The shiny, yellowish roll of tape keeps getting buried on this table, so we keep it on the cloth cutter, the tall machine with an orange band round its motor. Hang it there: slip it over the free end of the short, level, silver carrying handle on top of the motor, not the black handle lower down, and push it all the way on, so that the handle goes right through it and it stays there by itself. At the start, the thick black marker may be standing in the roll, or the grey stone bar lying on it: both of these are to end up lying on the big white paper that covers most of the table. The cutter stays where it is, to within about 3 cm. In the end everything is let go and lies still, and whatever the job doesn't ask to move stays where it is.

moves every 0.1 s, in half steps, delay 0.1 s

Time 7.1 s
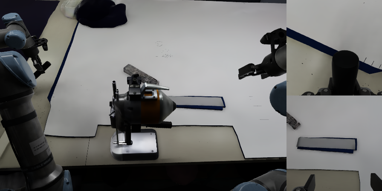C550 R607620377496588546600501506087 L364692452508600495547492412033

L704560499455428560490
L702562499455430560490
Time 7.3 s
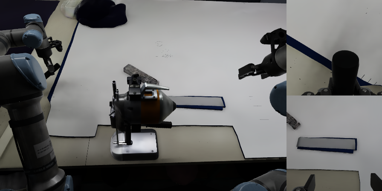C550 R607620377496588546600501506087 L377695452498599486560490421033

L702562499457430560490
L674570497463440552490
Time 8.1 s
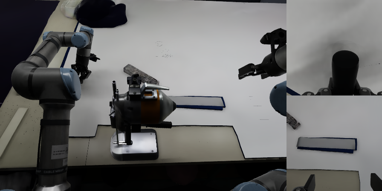C550 R607620377496588546600501506087 L410713452477587456588499453033

L502540502
L502524502
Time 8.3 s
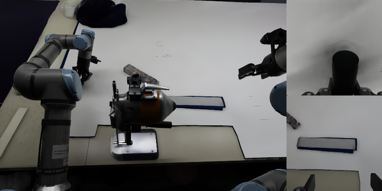C550 R607620377496588546600501506087 L410716451477586455589499454033

L500514502
L500510502
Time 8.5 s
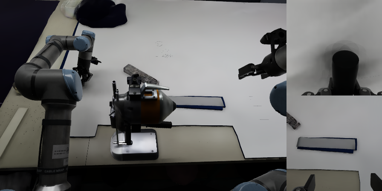C550 R607620377496588546600501506087 L411718452477586455589499454033

L500506500
L500506500
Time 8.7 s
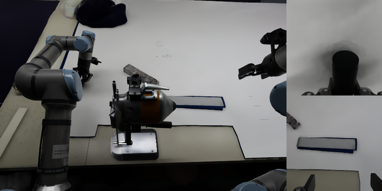C550 R607620377496588546600501506087 L411718452477586455589499454033

hold
hold
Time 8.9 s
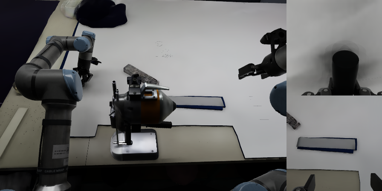C550 R607620377496588546600501506087 L411719452477586455589500454033

hold
hold
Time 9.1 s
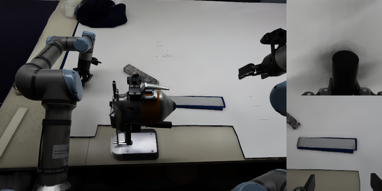C550 R607620377496588546600501506087 L411719452477586455589500454033

hold
hold
L500498500500500500533
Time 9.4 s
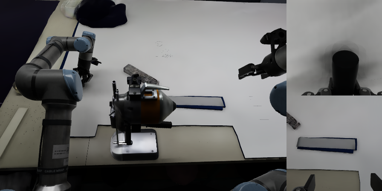C550 R607620377496588546600501506087 L411719452477586455589500454033

L500498500500500500533
L500498500500500500533
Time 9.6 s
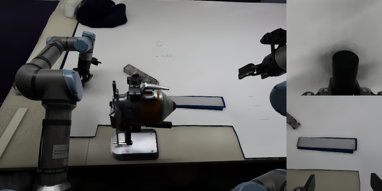C550 R607620377496588546600501506087 L411719452477586455589500454033

L500498500500500500533
L500498500500500500525
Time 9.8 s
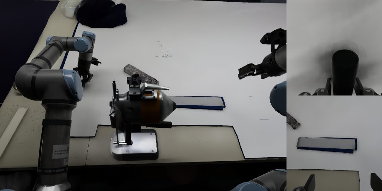C550 R607620377496588546600501506087 L411719452477586455589500454048

L500498500500500500511
hold
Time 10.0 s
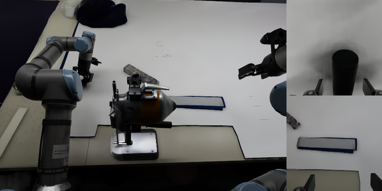C550 R607620377496588546600501506087 L411719452477586455589500454066

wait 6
L502490504
L502482506
L505456514
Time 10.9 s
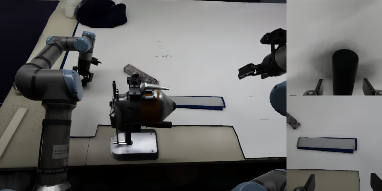C550 R607620377496588546600501506087 L411719452477586455589500454066

L509436520
L495420522504496500500
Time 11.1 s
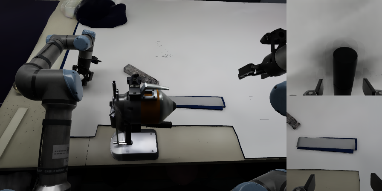C550 R607620377496588546600501506087 L411716453477586455589500454066

L481408523506494498500
L441412513514484497500
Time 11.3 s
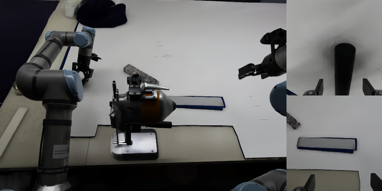C550 R607620377496588546600501506087 L411711454477587456589500454066

L404416505520478495500
L362424495528470493500
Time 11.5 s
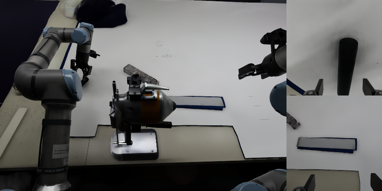C550 R607620377496588546600501506087 L409706455478588457590501456066

L335436485532464494500
L315448478536460494500
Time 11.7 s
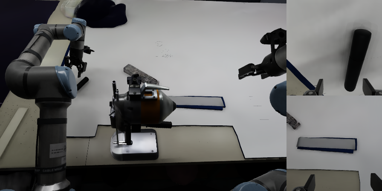C550 R607620377496588546600501506087 L401701455482590461592502462066

L303458474538458494500
L297472471540458492500
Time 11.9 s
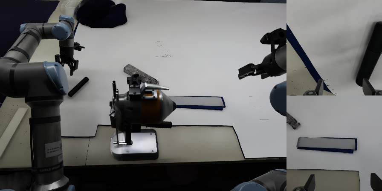C550 R607620377496588546600501506087 L390698454486593466595503470066

L293484471540458492500
L291498471540456492500
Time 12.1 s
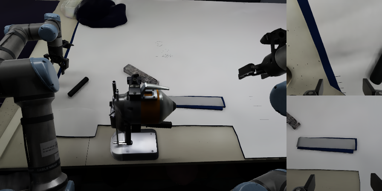C550 R607620377496588546600501506087 L378696453490596473598504478066

L291506471540456492500
L303512472538458492495
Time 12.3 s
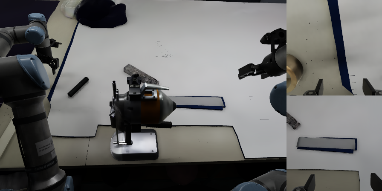C550 R607620377496588546600501506087 L366695452494598481599504488066

L317514474536462494495
L353514478528470495495
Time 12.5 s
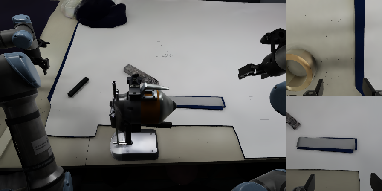C550 R607620377496588546600501506087 L353696450497599488600503497066

L385512482522476495490
L425508488514484497500
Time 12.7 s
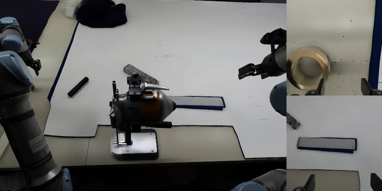C550 R607620377496588546600501506087 L344697449498600495600502504061

L454506492508490498500
L476504495504494498500
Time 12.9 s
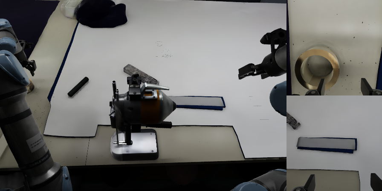C550 R607620377496588546600501506087 L338697448499600498600501508058

L488502495502498500505
L494502498502498500505
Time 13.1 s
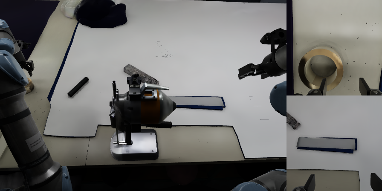C550 R607620377496588546600501506087 L337697448499600499600501509056

L498502498500500500505
L498502498500500500505
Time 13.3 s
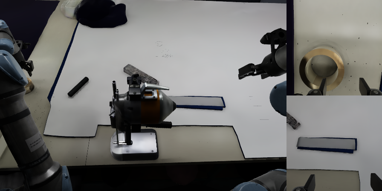C550 R607620377496588546600501506087 L336697448499600500600501509058

hold
hold
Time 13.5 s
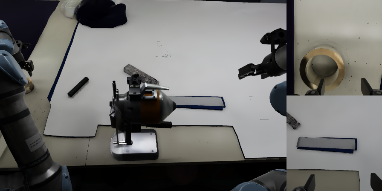C550 R607620377496588546600501506087 L336697447499600500600501510061

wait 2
L502510500
L500522500
L500552500
L500580498500500498500
